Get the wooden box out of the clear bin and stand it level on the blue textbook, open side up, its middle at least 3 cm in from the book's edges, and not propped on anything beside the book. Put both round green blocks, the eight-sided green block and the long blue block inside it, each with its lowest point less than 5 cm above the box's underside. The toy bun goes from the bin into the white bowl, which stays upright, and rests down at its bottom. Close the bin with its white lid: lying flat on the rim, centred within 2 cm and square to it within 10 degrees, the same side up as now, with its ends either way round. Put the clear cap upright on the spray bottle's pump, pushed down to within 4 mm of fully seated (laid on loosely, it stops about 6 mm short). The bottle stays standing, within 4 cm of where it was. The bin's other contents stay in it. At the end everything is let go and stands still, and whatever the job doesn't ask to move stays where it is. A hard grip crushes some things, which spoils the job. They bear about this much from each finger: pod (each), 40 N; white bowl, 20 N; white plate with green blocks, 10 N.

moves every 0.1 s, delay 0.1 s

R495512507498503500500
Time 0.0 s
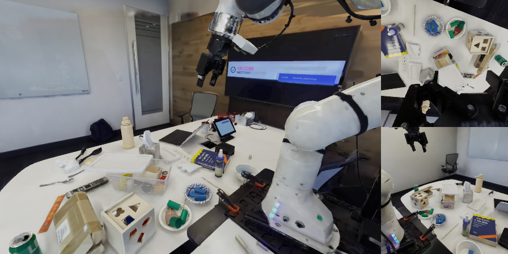C520 R513519402476596513444497417088e629473330

R489523513496506499500
R484534520494509499491
R480540524493511499491
R478542526492513499494
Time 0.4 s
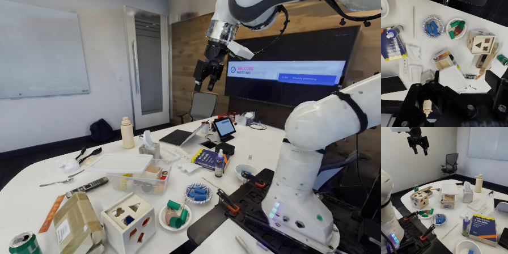C520 R510526406478597511439496421078e626470333

R483531521493510499500
R483530521493510499495
R482530521493511500495
R479533523493512500500
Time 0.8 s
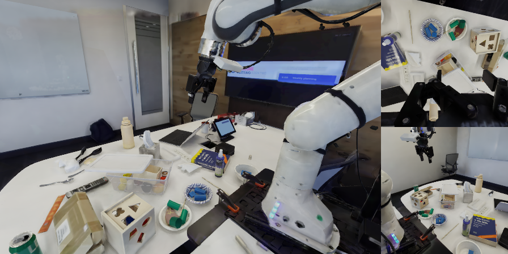C520 R506537412481598507432492427073e617463338

R482527519494510500500
R482529520493510500494
R480530522493511500494
R478532524493512500500
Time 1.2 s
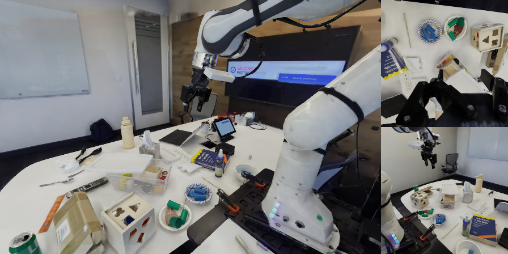C520 R502547416482598503426489434067e608458344

R481525521494510500500
R479527522493510499495
R478528524493511499495
R475532526492512500500
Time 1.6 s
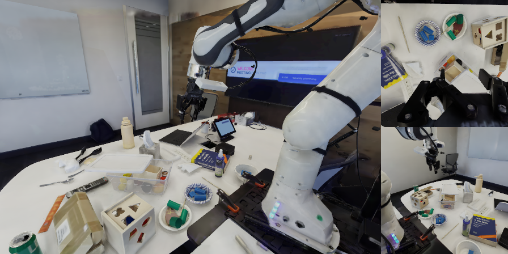C520 R498557421484599499420486442062e598455352

R479526523493510500500
R478528524493511500494
R477529525493511499494
R475532527493512499500
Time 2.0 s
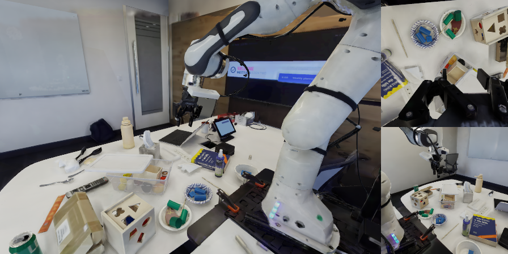C520 R493566427485599495415484450056e588453361

R479526523494510500500
R478529525493511500495
R477531526493511500495
R476534528492512499500
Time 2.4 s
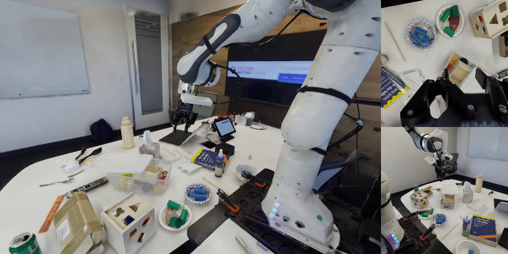C520 R489576432485598490411482459051e578454370

R479528524494510500500
R477530525494511500495
R476531526493512500495
R475534527493513499500
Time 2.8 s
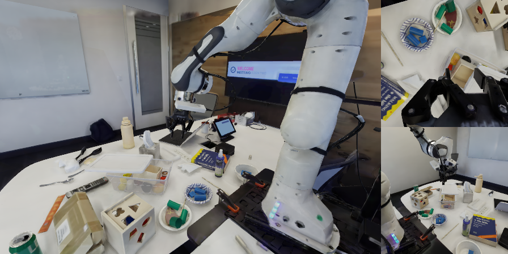C520 R484585437485598486407481468046e569457380

R479528524494510499500
R478530526494510500494
R476532526493511500494
R475535529493513500500
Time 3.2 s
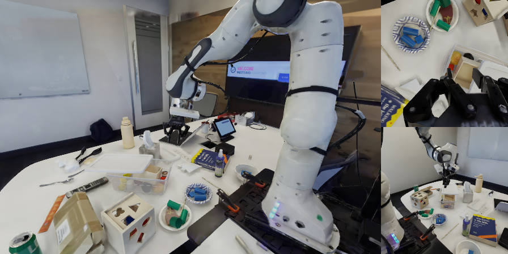C520 R480595442485597481404481478040e560462389

R478529525494510500500
R478531526494511499495
R477532526494511499495
R475535528493512499500
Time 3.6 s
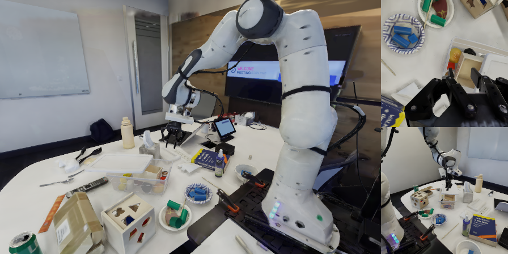C520 R475604448485596478402482488035e553469397

R478528523494510500500
R479529523493510500495
R480527522493510500495
R481524521493510499500
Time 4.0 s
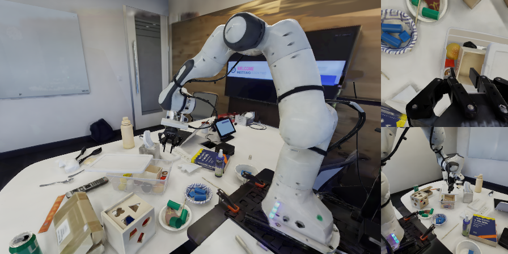C520 R470614454483595475402482497030e547477404

R482521519494509499500
R484518516494507499500
R488511512495505500500
R490508510496505500500
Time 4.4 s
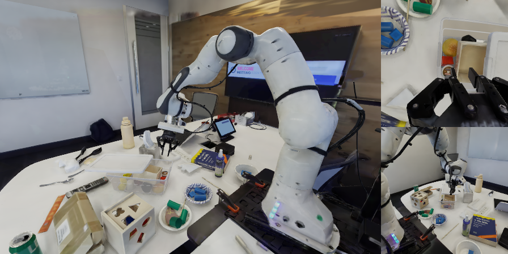C520 R467621457483594472402483504030e543483409

R491505509496505500500
R492504508496505500500
R492504508496504500500
R493505508496504500500
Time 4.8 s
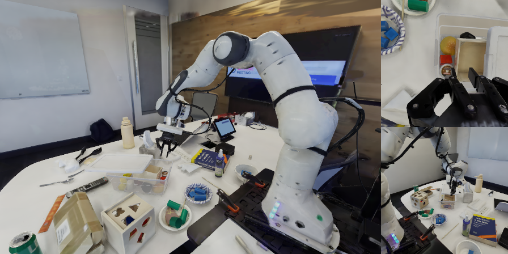C520 R465623459482594471402483507030e542487411

R493505508496504500500
R493504507496504500500
R494502506497503500500
R495500505497503500500
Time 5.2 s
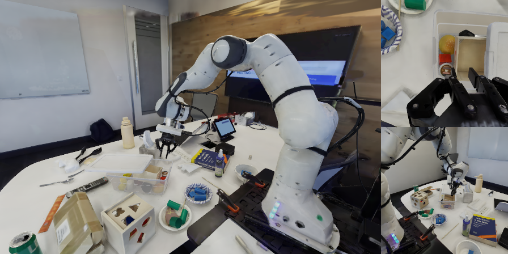C520 R464625460481594470402483509030e541489412

R496498503497502500500
R497497503497502500500
R497496503498502500500
R498496503498502500500
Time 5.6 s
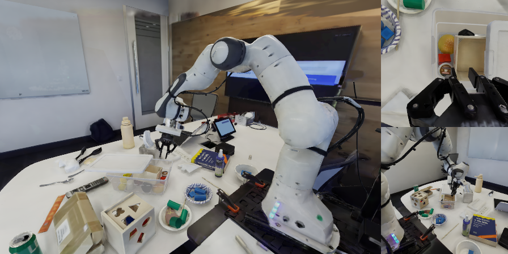C520 R464625461481593470402483509030e541490413

R498497502
R499498501
hold
hold
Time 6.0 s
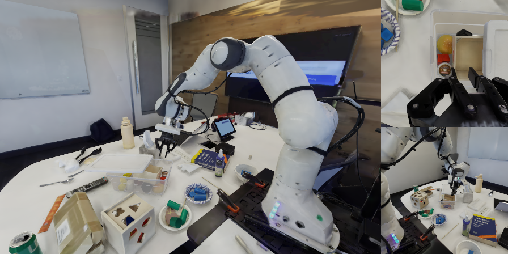C520 R463624461481593469402483511030e540490413

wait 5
R497513494
R494526489501501500500
R491539483
R488545482503501500500
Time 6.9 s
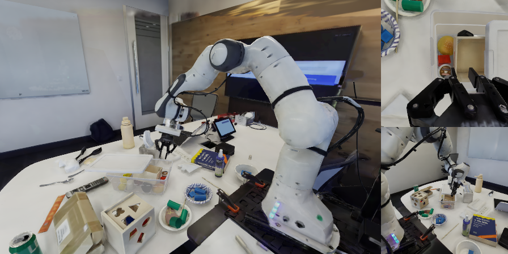C520 R463629459481593468402484512030e539492414

R488542483503501500500
R489536486
R489528491
R490521495
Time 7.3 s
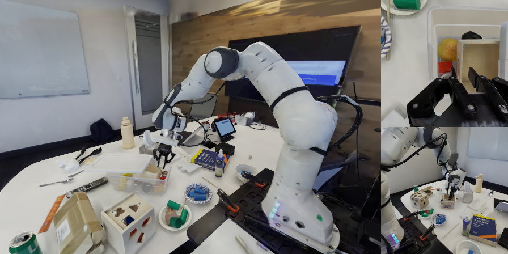C520 R461641454482593469402485512030e535498414

R491517497
R491513498
R492511498
R492511498
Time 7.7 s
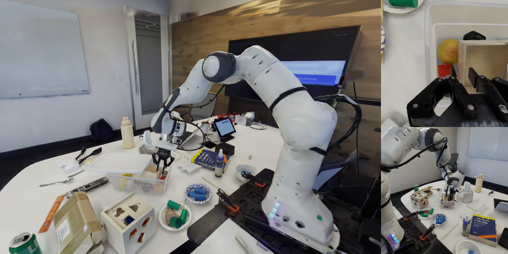C520 R460645453482593469402485512030e534501415

R492511498
R492511498
R492510498
R493507499
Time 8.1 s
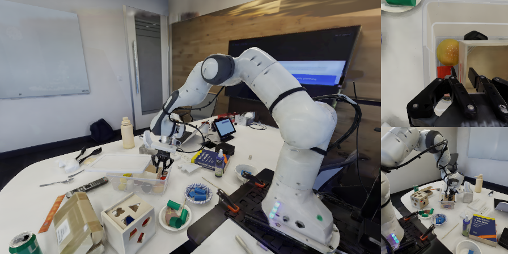C520 R460647452482593469402485512030e533503415

R494505499
R496504500
R496503500
R497502500
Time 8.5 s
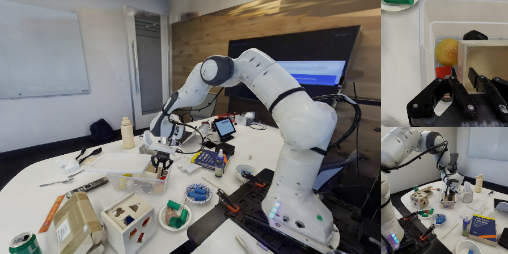C520 R459649452481593470402484513030e532504415

R498501499
hold
hold
hold
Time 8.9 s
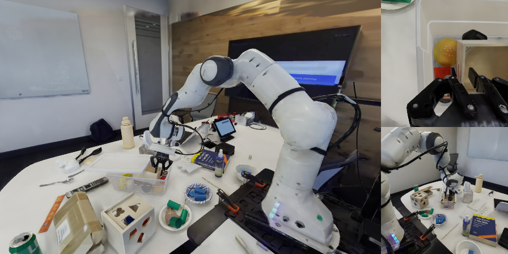C520 R458649452481594471402484512030e532504415

hold
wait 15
R501499500500500500470
R501499500500500500470
R501499500500500500474
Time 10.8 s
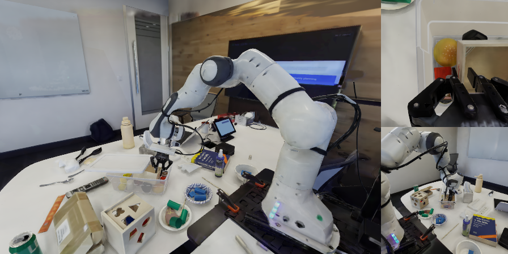C520 R458649452481594471402484513017e532504415

R500499500500500500483
R500499500500500500493
R500499501500500500495
R500499501500500500495
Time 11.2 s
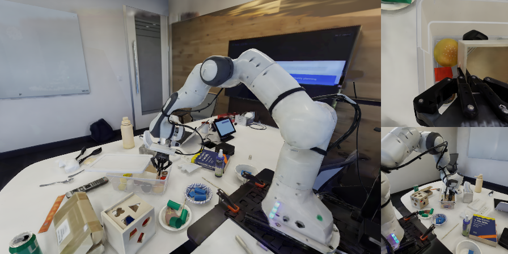C520 R458649452481594471402484513005e531503414

R500499501500500500495
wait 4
R501495500504500496495
R502490499507500493495
R503484499512500489495
R503479498517500485495
R504477496518500483495
R505476495519500482495
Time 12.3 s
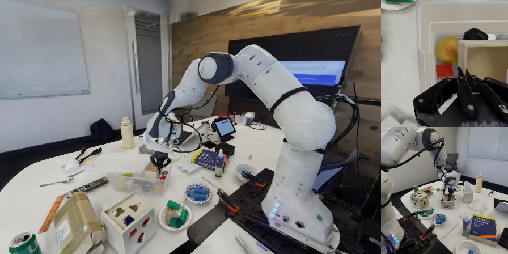C520 R459644452491598482401493512005e528499406

R508476495516499480495
R511475497512499479495
R514473498507499475495
R515471501504499473495
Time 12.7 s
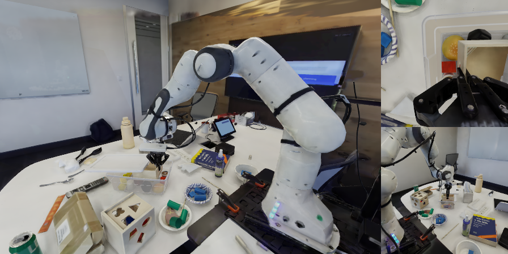C520 R461637449510599493401511512005e523495395

R513470504502498472495
R510470506502498472495
R511478507502498476495
R513486509503498480495
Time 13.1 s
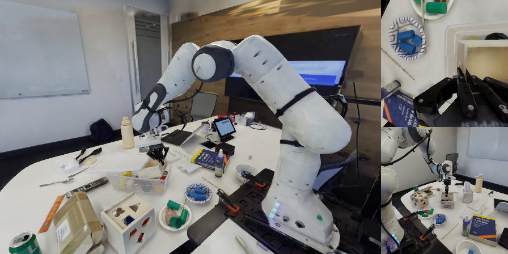C520 R467626447534594491407535510005e521495390

R519497509504498486495
R524502508505498491495
R527500507505498494495
R530497504504498495495
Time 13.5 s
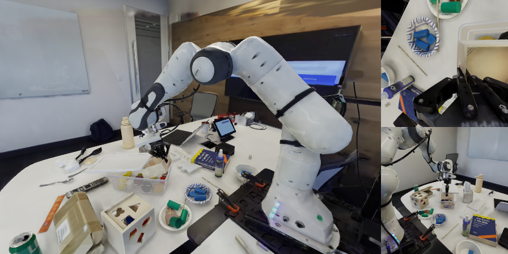C520 R473625448542590491410543511005e521495390

R531481501504497497495
R531466499504497499495
R529459499504497505495
R527457498504497511495
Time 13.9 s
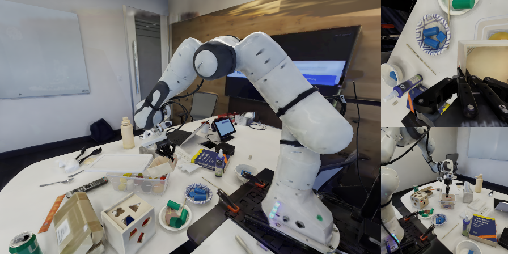C520 R481619448543590492411544512005e525488388

R523466500505496518495
R521474500505496522495
R525486509505497520495
R529494518503499516495
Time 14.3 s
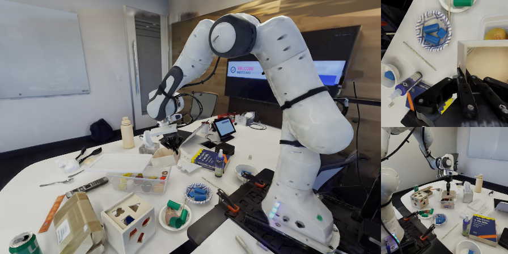C520 R487612450526597496404526514005e536476387

R528499524502501512495
R527503531502501509495
R524505535502502507495
R523506537502502505495
